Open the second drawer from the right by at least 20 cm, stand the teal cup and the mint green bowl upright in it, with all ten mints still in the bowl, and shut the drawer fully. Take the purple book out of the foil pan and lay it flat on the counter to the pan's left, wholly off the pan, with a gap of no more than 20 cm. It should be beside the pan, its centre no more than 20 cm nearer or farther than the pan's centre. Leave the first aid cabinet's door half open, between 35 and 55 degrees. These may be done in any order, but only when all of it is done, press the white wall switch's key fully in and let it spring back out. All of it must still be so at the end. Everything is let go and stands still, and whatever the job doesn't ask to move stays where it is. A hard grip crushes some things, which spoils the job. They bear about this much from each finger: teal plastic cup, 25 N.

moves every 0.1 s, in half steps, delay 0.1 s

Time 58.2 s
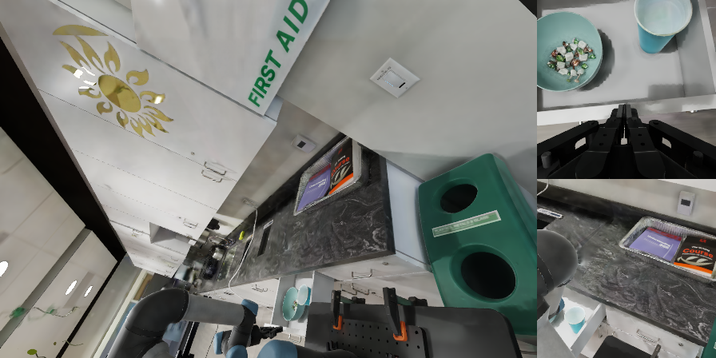C513 R261648392521591536584502446001

R497512456520490483499
R499518457521490484499
R498526459521492484499
R498534463521492484499
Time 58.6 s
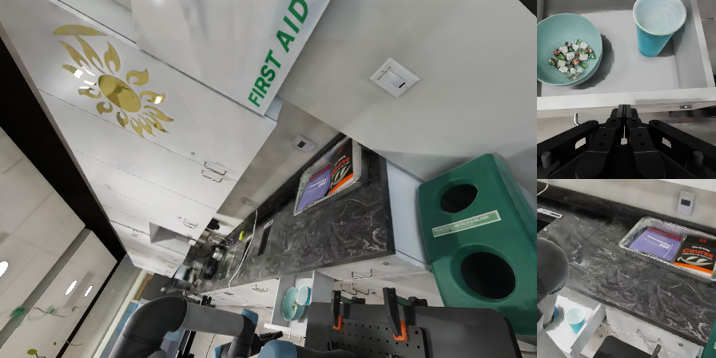C513 R261649388524587543586501449001

R498538468520494486499
R499544475517496488499
R500546482516496490499
R500550487513498491499
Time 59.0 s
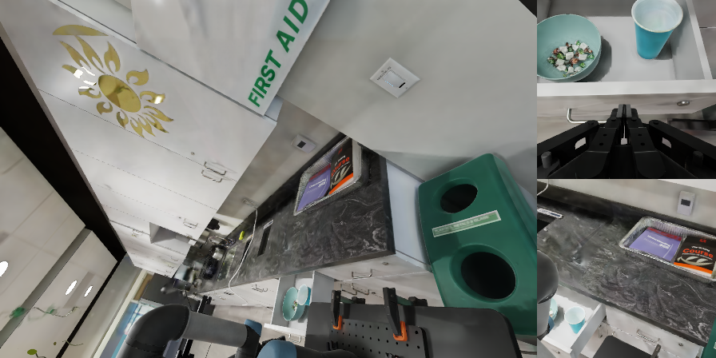C513 R261653384528582551587500451001

R498546490512498493499
R499548493512500493499
R498548495512500493499
R498550495512500493499
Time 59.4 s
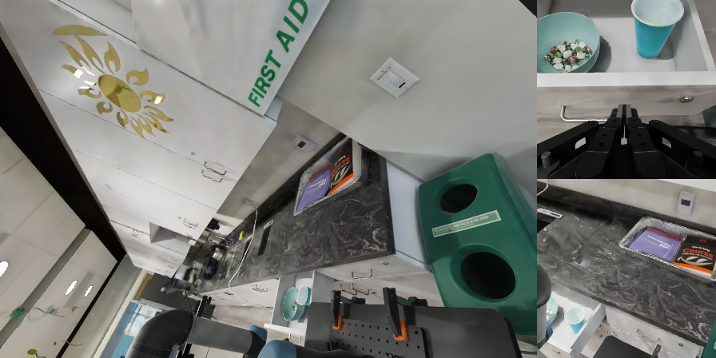C513 R261659383530578555588500452001

R497550496510500494499
R497550496510500494499
R497552496512500495499
R499552497512500495499
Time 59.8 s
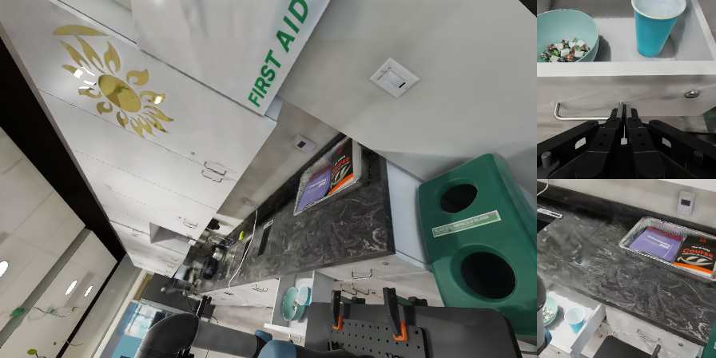C513 R260665383532574559588500452001

R499544497509500495499
R503536504509500495499
R505530507506500496499
R509522513
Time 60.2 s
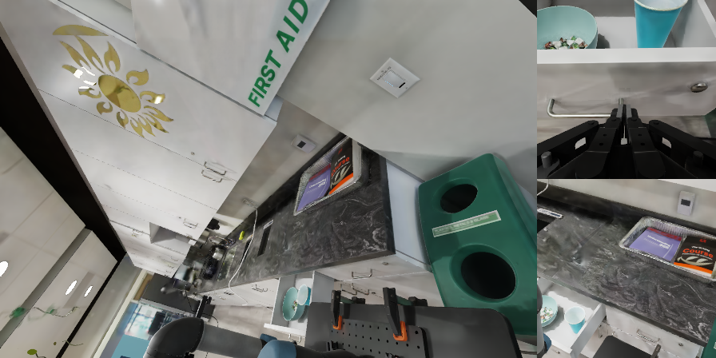C513 R261669384534572561588500452001

R511516519
R514512522
R514508525
R514506525
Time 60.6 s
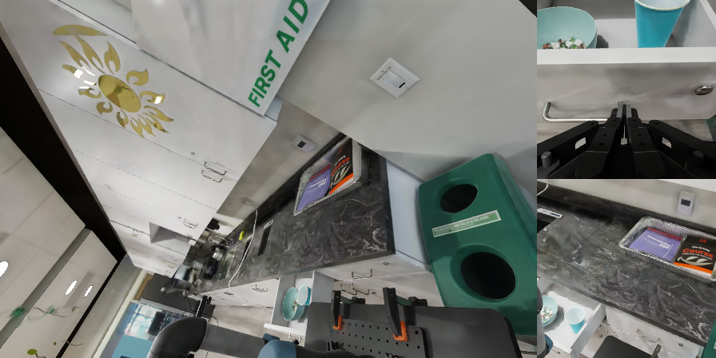C513 R262670386534571562588500452001

R515506523
R517506524
R520506528
R523508531
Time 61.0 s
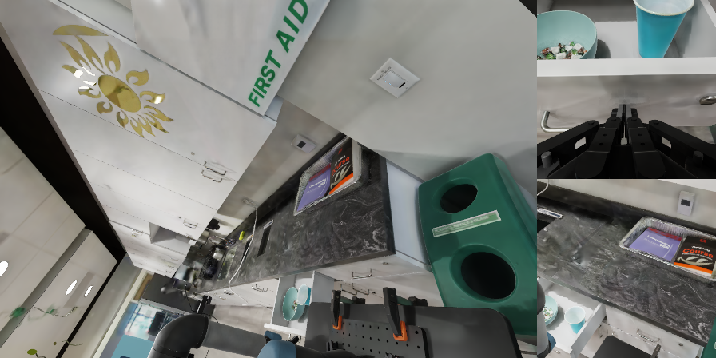C513 R263670389534571562588500452001

R524508537
R527506540
R526506537
R527506540
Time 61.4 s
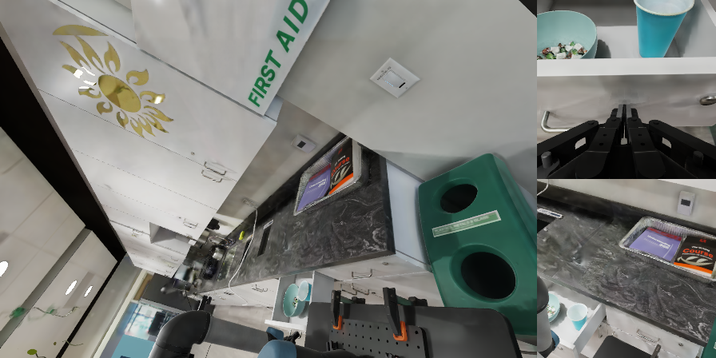C513 R265670393534571562588500452001

R527506540
R527506540
R527506540
R527506540
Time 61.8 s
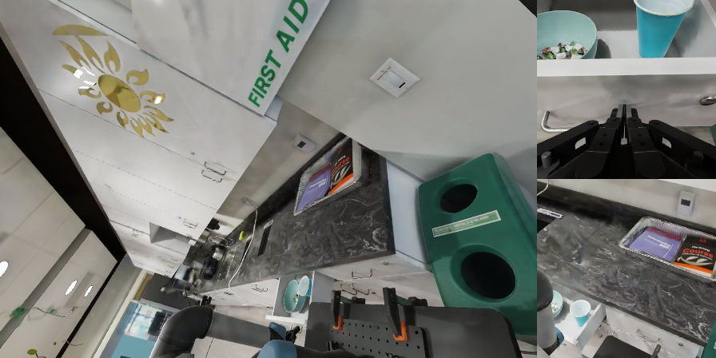C513 R268670399534571562588500452001

R527506540
R527506540
R527506540
R527508540
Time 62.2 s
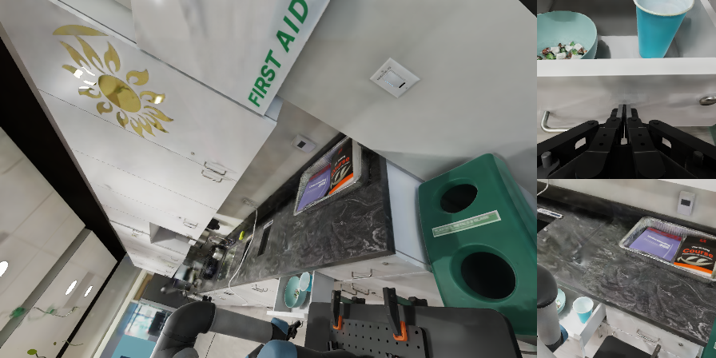C513 R271670403534571562588500452001

R527508540
R526508542
R525506539
R525506539
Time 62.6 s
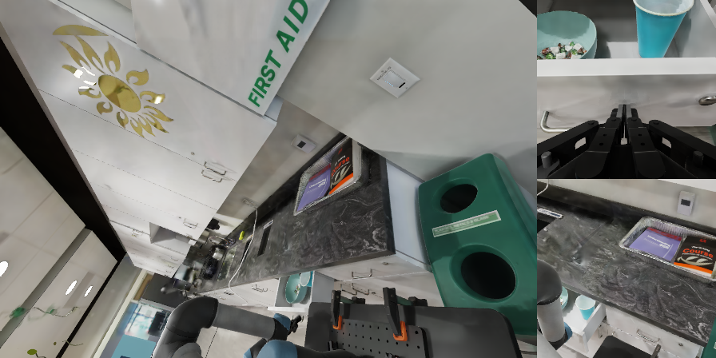C513 R274670409534571562588500452001

R524506541
R526506542
R524506541
R524506541
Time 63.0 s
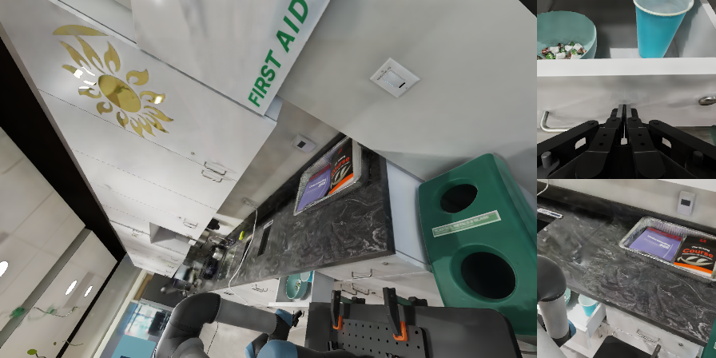C513 R276670413534571562588500452001

R526506542
R526506542
R524506541
R524506541
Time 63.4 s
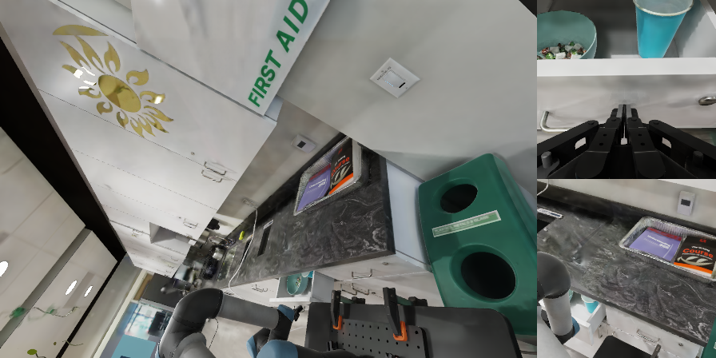C513 R280670419534571562588500452001

R526506542
R526506542
R524506541
R524506541
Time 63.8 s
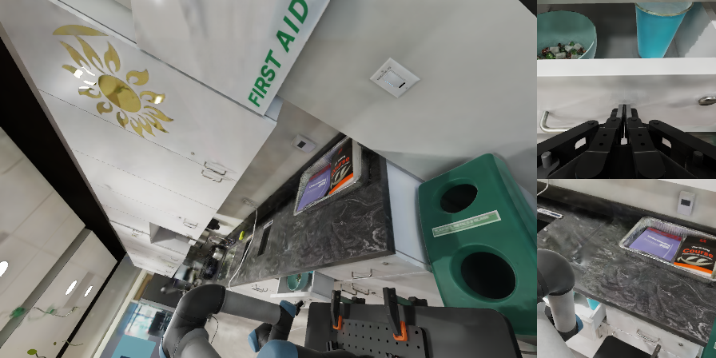C513 R282670423534571562588500452001

R524506541
R526506542
R524506541
R524506541
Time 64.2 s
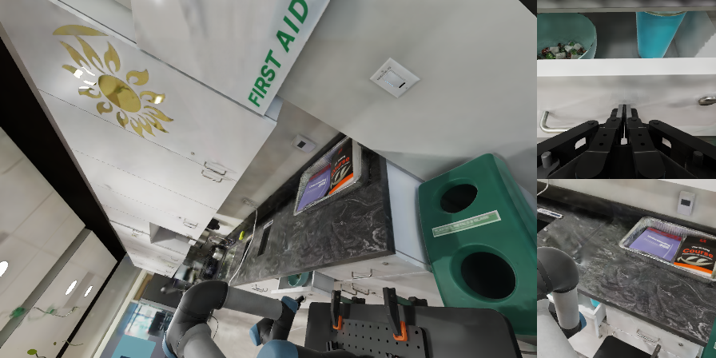C513 R285670428534571562588500452001

R524506541
R524506541
R524506541
R523506538
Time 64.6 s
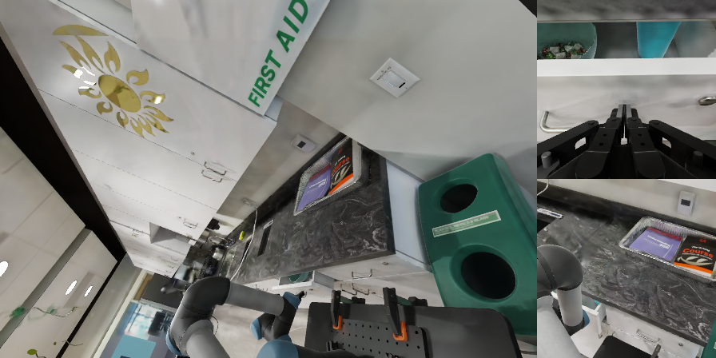C513 R287670433534571562588500452001

R523506536
R520506532
R519506529
R518506527
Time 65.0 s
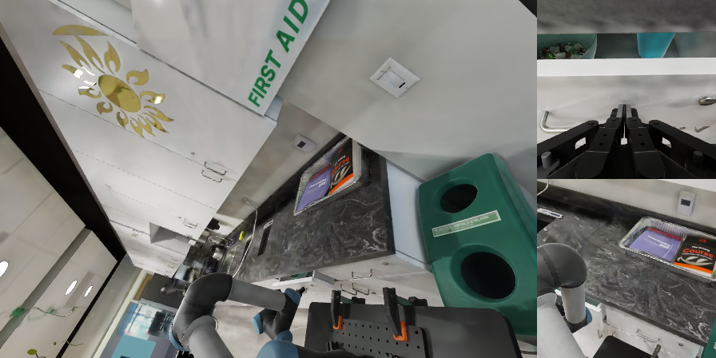C513 R290670437534571562588500452001

R515506523
R513506520
R512506517
R512506517
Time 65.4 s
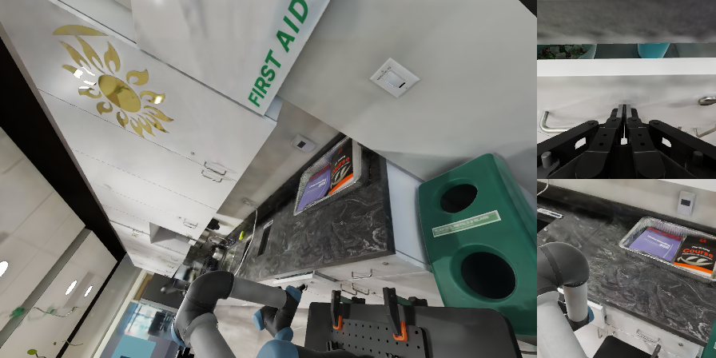C513 R291670440534571562588500452001

R510506516
R511506514
R509506513
R510506512
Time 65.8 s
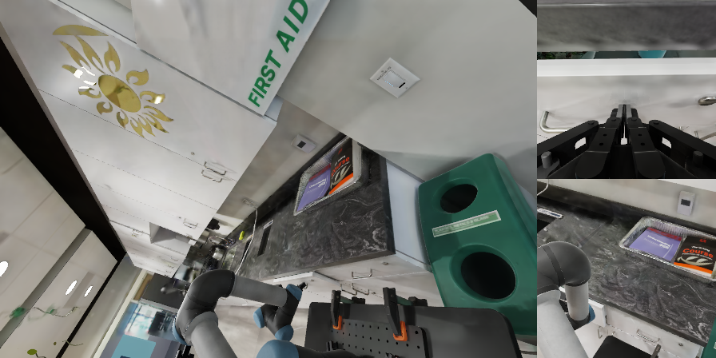C513 R292670442534571562588500452001

R508506511
R508506511
R507506508
R507506508
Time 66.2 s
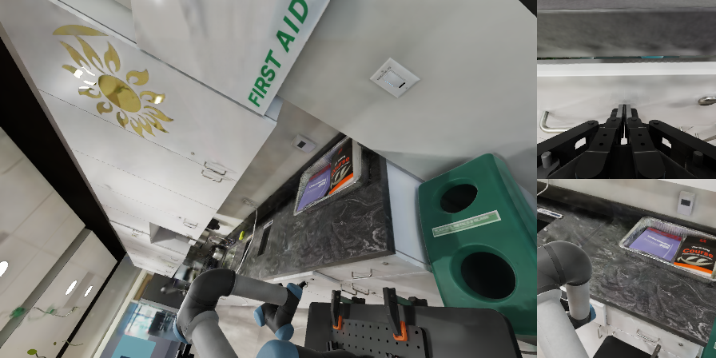C513 R293670443534571562588500452001

R507506508
R507506508
R507506508
R507506508
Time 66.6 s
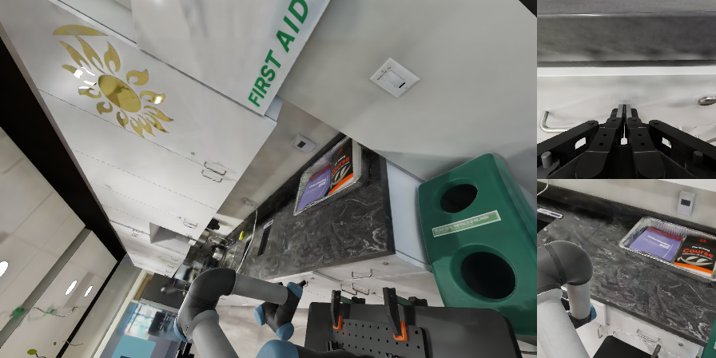C513 R293670444534571562588500452001

R505506507
R505506507
R505506507
R505506507
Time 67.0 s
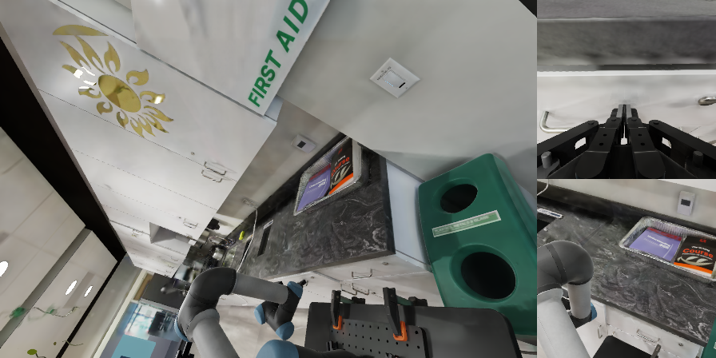C513 R294670445534571562588500452001

R504506504
R504506504
R504506502
R502506501
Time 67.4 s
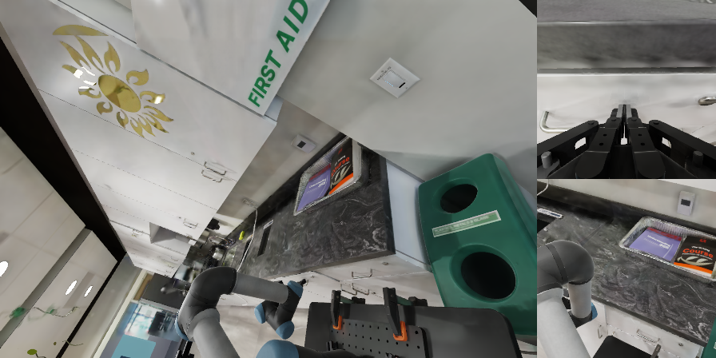C513 R294670445534571562588500452001

R503506499
R503506499
R501504498
hold
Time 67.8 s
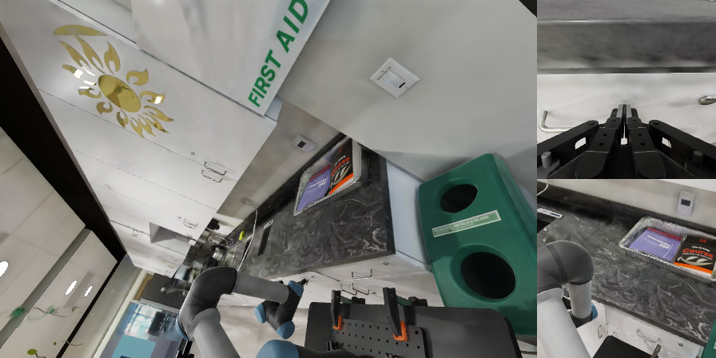C513 R294670445534571562588500452001

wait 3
R500498500
R501498503
hold
hold
R502500505
R502500505
R502500505
R502500505
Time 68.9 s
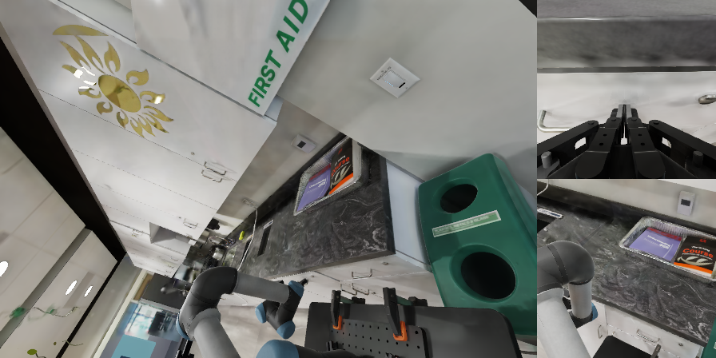C513 R295671446534571562588500452001

R502500505
R502500505
R502500505
R503500504
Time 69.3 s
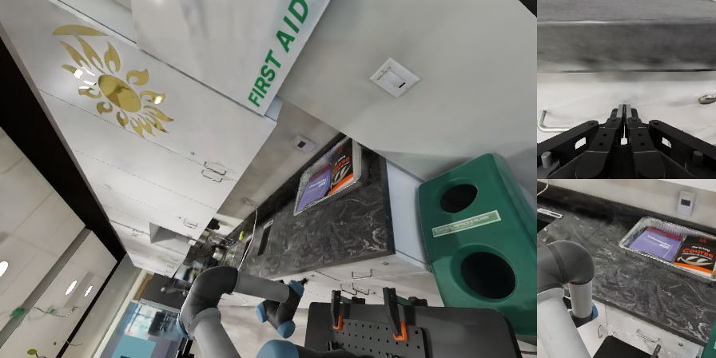C513 R295671446534571562588500452001

hold
R501500503
R500500500
hold
R501500498
R500498496
R500498496
R499498493
R499498493
R493488479500500500540
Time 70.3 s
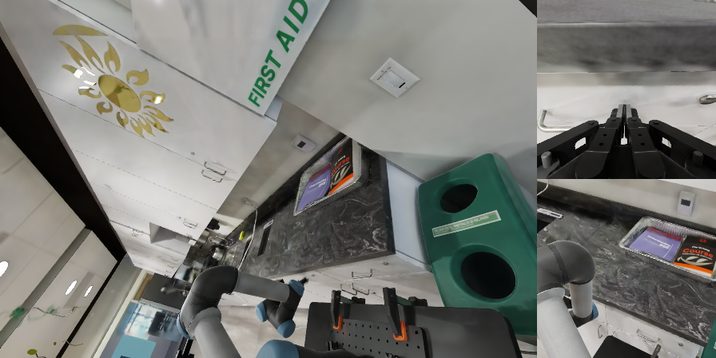C513 R295671447534571562588500452001

R484476465500500500540
R476444435500500500540
R472412408500500500540
R490376402500500500540
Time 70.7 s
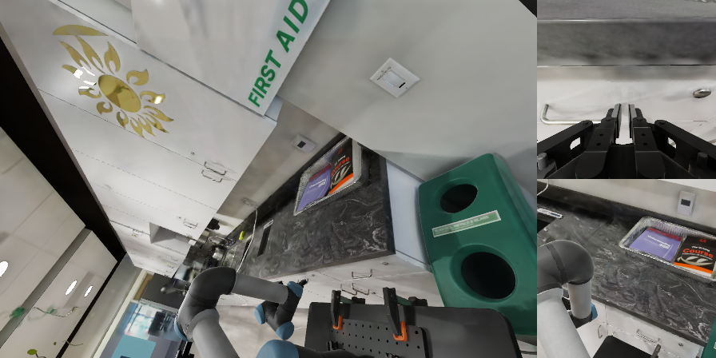C513 R293668442534571562588500452026

R511350405500500500540
R517376428502500501540
R536364449502500501540
R552356463502500501539
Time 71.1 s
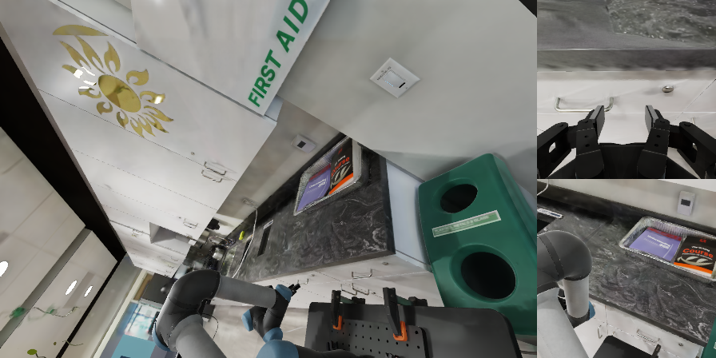C513 R294652432534571562588500452059

R571344482500500500527
R585334495500500500512
R572370500
R578370514
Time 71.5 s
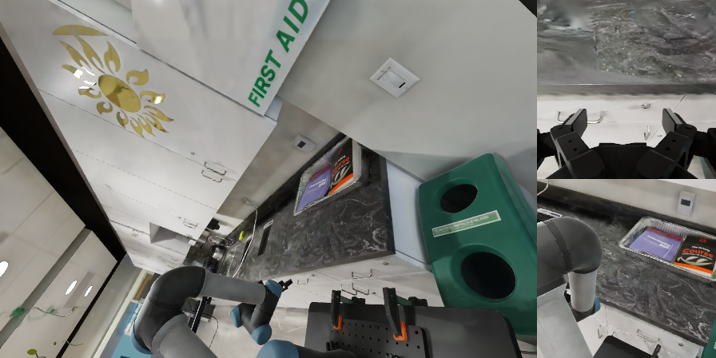C513 R304632431534571562588500452085

R584370528
R593366546
R602362559
R581394549
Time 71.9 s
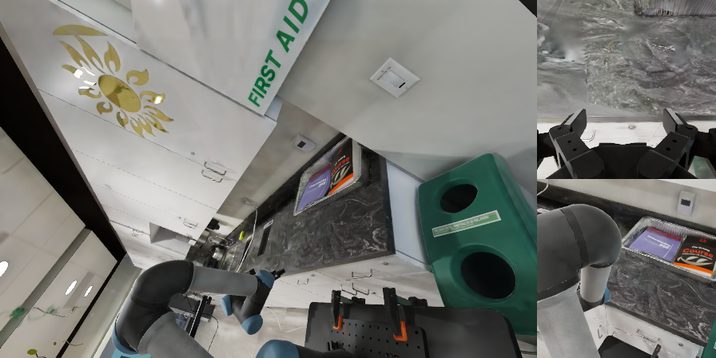C513 R314617436534571562588500452085

R556426532
R532458516
R515478505
R507488499
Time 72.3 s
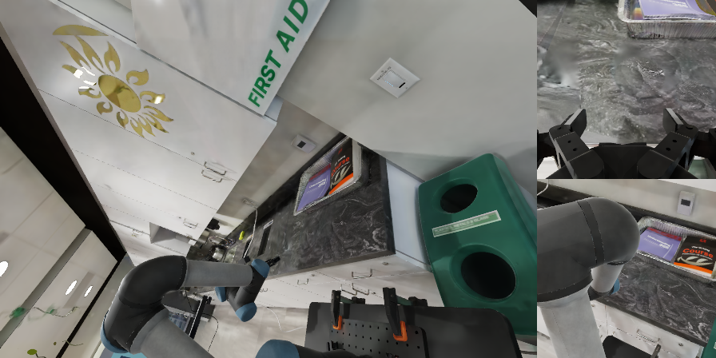C513 R320611440534571562588500452085

R504492497
R500496496
R500498496
hold
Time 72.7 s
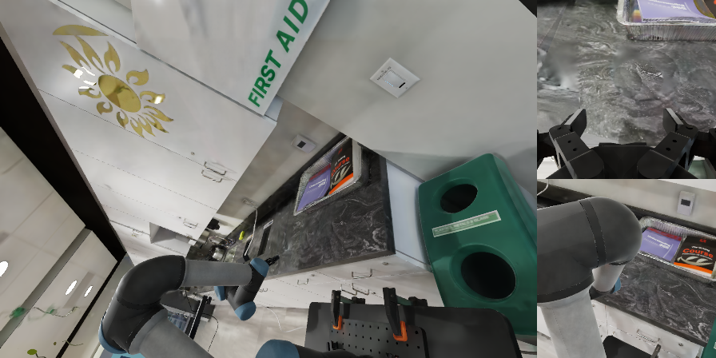C513 R320610439534571562588500452085

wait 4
R501502512
R511506541493500496500
R528512587487500491500
R553520637477500489500
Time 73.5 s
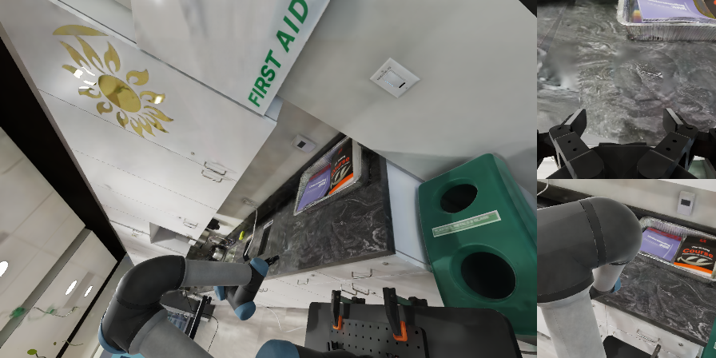C513 R321610443535572560588498452085

R581526685468500484500
R615528719460500482500
R600522677467500486500
R625522686463498489500
